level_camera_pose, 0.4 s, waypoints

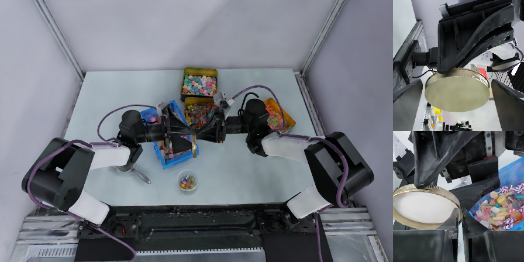R 4 644 388, -100 1 -4, -4 28 96, 3. L -14 638 372, 99 1 15, 0 -100 2, 84. Camera 859, 0 85 53, 100 -1 0
R501661347400501496496528596003 L497660343599501515500400502084

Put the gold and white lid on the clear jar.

R501661348400500497497527596000 L497660343599500516500400502040
